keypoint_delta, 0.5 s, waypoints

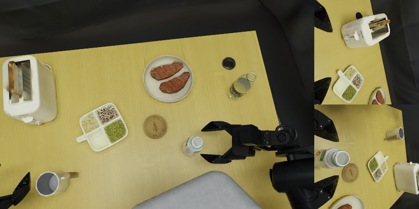R 146 821 97, -77 64 6, 8 0 100, 73. L -427 787 20, 21 60 77, 97 -1 -25, 92. Camera 1017, 0 96 26, 100 0 0

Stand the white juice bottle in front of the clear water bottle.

R488510501501500517498501483
